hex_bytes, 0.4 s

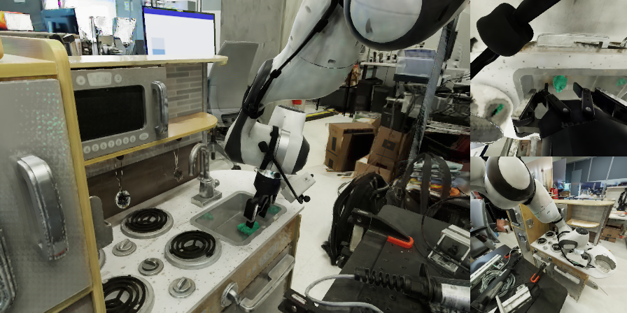R 81 480 751, -17 98 12, -57 0 -82, 62. Camera 533, 2 36 93, 100 -4 0

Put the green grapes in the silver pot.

8017FD89B8027FF7FE433
